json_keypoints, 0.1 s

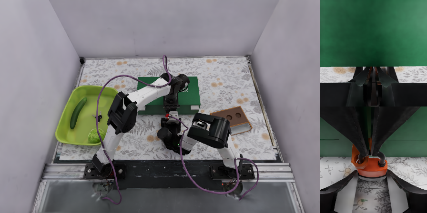R 277 -20 19, 98 0 -21, 0 -100 1, 48. L 291 -16 87, 16 0 -99, 0 -100 0, 4. Camera -209 11 972, 51 3 -86, 1 -100 -3
{"right": {"points": [159.4, -19.6, 44.9, 276.6, 14.2, 19.1, 276.8, -53.4, 19.8]}, "left": {"points": [271.7, -16.6, 205.1, 291.2, -28.4, 86.6, 291.2, -4.0, 86.7]}}

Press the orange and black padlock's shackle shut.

{"right": {"points": [159.4, -19.7, 44.9, 276.7, -8.5, 19.4, 276.7, -30.6, 19.6]}, "left": {"points": [271.3, -17.6, 212.7, 291.3, -30.3, 94.4, 291.4, -6.3, 94.3]}}
